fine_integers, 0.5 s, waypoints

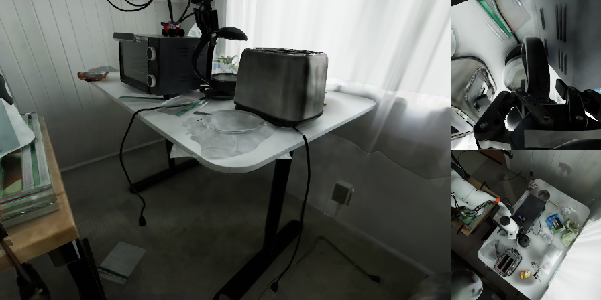R 605 48 197, 24 6 -97, 20 97 11, 60. Camera 115 -648 236, 56 67 -49, 78 -63 2
60512,4796,19660,3063,28836,1219,5989

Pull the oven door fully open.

56022,8333,27310,-349,29768,1084,5420
